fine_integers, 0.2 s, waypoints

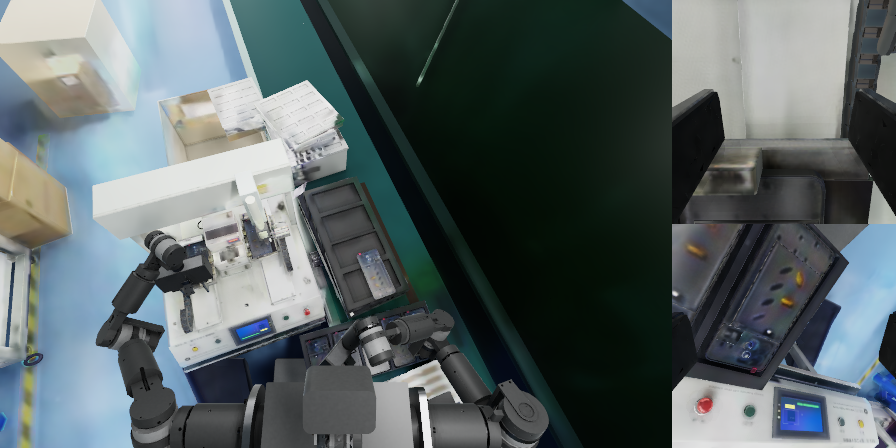R 162 11 167, -18 28 -94, -74 60 32, 86. L 383 474 152, -18 -6 -98, -33 94 0, 57. Camera 60 12 1284, 46 -1 -89, 0 -100 1
16158,1070,16666,12885,-27690,-5248,8600,38267,47433,15168,4983,-29077,435,5711

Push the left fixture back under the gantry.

16153,1072,16666,12888,-27691,-5252,8600,39697,47915,15169,5039,-29427,387,5640
